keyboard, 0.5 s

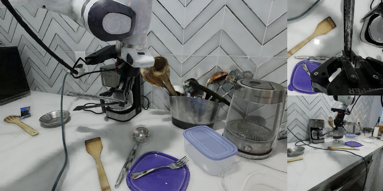R -78 230 532, -20 96 19, 23 -14 96, 18. Camera 399, -1 36 93, 100 2 0

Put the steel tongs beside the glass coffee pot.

> a15 f59 w12 k3 e5 j7 x18
